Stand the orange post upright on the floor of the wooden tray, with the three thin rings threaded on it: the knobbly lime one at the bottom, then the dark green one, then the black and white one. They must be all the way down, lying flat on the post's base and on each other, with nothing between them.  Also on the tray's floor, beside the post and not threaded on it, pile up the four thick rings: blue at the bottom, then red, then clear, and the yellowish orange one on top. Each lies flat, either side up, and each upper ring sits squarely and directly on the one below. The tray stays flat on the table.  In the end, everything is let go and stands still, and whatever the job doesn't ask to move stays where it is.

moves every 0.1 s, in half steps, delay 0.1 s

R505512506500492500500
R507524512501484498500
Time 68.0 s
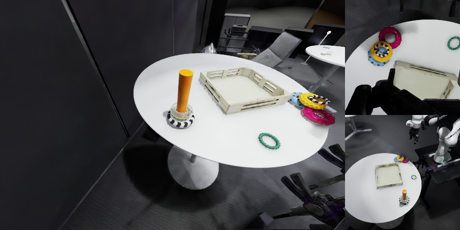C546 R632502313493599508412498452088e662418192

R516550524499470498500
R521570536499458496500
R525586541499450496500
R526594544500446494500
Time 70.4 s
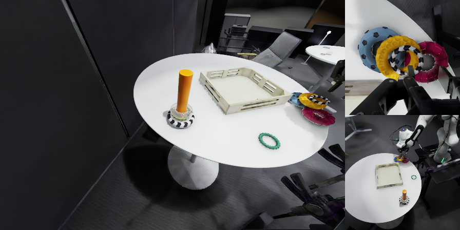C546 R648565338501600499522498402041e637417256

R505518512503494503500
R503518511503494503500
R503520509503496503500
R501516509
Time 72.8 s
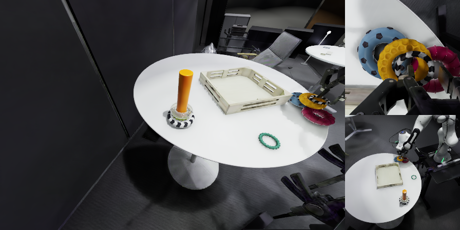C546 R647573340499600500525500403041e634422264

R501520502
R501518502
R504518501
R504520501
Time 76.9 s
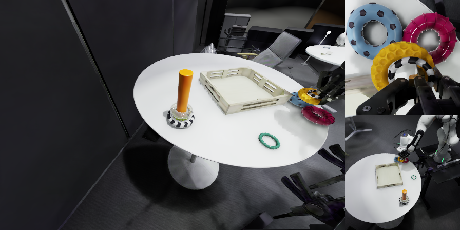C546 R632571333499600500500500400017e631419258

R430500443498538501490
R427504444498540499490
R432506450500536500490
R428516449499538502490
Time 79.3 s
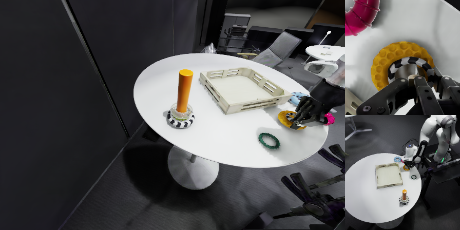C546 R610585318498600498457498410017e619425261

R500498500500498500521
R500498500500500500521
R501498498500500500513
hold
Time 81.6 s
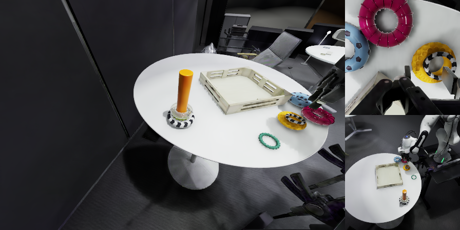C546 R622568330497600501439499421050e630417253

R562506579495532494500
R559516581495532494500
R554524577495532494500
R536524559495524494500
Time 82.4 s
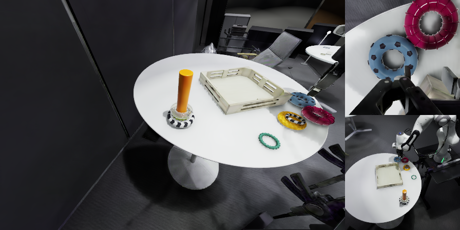C546 R637569347499600502423500437050e627423263

R507528525496514499500
R502528520496510499500
R496526513496508499500
R495528511496508499500
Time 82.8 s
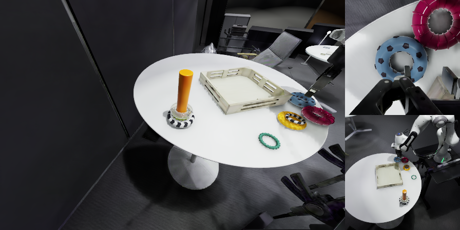C546 R639573350500600501420501440050e626426267

R495528511498508499500
R495530511498508499500
R497526511498506499500
R498520512
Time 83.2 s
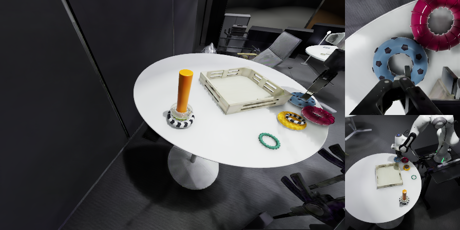C546 R639576350500600500419500441050e625428269

R498516514
R497512511
R497510511
R497508511
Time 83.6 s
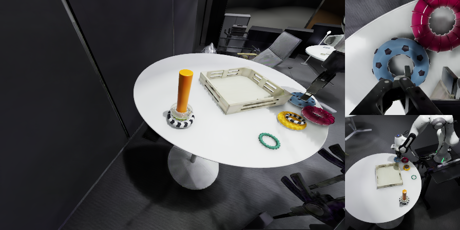C546 R639576350500600500419500442050e625429270

R497508511
R497508510
R498508506
R499506502
hold
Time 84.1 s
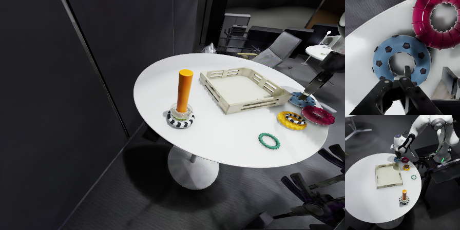C546 R639578351500600500418500442050e624429271

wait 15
R498502499
R499508502
R499512504
R499518504
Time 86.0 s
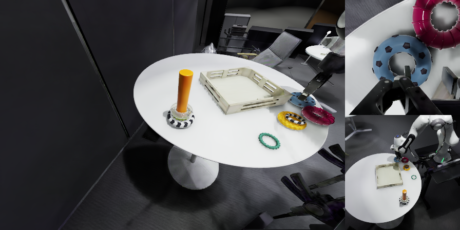C546 R639578352500600500418500443050e624430272

R501522504
R503526505
R505530504
R505532504
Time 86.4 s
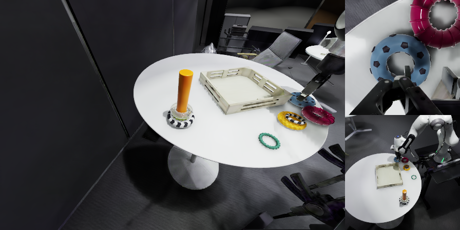C546 R638579351499600500417499444050e624430272

R506532506
R505532506
R505532504
R505530506
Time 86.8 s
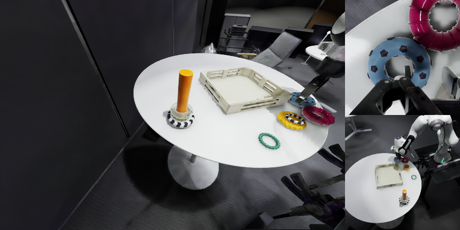C546 R638582351500600500417500445050e624432274

R506524506
R506520508
R506516508
R505514510
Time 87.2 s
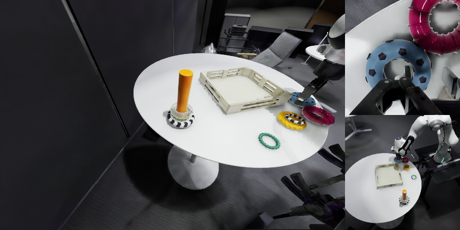C546 R638583350500600500417500445050e624432275

R505514510
R505514510
R504514507500496500460
R503510505500498500460
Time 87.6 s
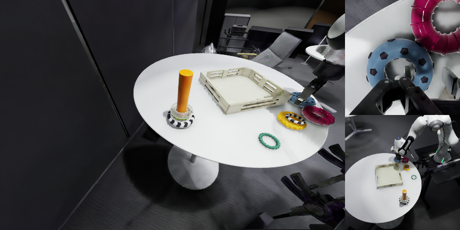C546 R638584351500600500417500444049e623433275

R501506502500498500460
R499500502500500500462
R500498500500500500470
R501498498500500500470
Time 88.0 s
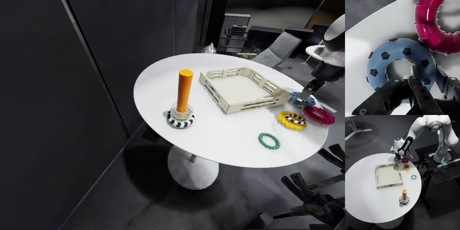C546 R639585352500600500418500443030e623434276

R501498498500500500470
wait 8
R500478494
R499458489
R490418486500504500490
R479384481
R441372482498508499490
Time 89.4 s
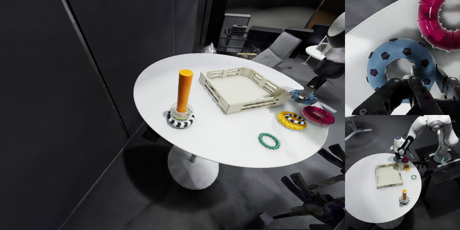C546 R639581353500600501418501443030e624432274

R407376482498512501490
R391410486496512501490
R393442488496512501490
R405468496495510496490
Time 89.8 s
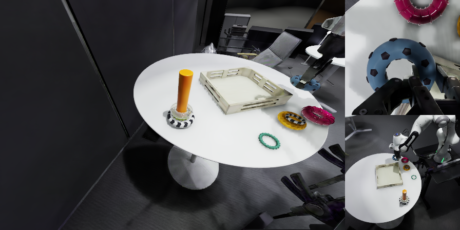C546 R626565354498600502416500445030e624424264

R442484499495508494490
R445494510495508494490
R438502519495510494490
R425508527495510494490
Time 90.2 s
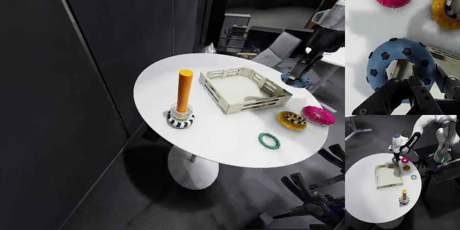C546 R614562354497600502415498448030e622424261

R441510524496508493490
R437520529496508493490
R433526534496510493490
R423532539495512494490
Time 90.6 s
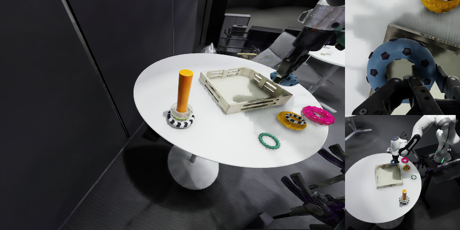C546 R605563358497600502414499449030e618427263

R440526532495510494490
R440534538495510494490
R440540546497510495490
R433546555497512497490
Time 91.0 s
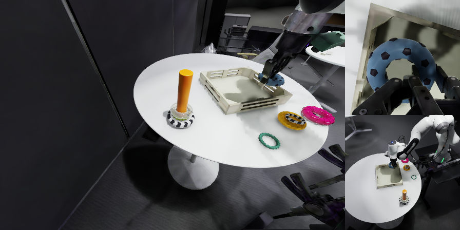C546 R596566363499600502413500451030e613432267

R442554566497512497490
R456558568495512496490
R473556567495512496490
R485542550494510498490
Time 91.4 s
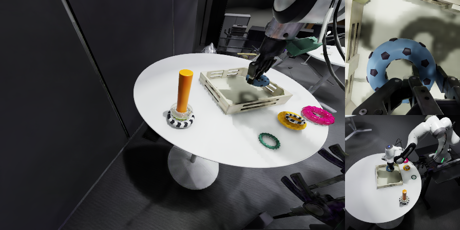C546 R589572371499600502411500454030e608440273

R494538540496508499490
R496532532496508499490
R498528527496508499490
R497526522494506498490
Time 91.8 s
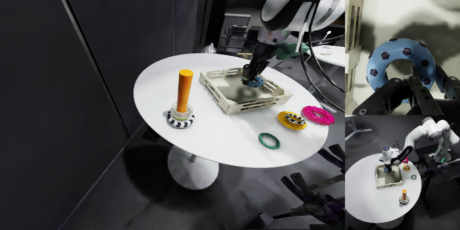C546 R589577377500600502410501456030e606446278

R494526513494506498490
R493526504496506499490
R490526497496506499490
R491526495496504499490
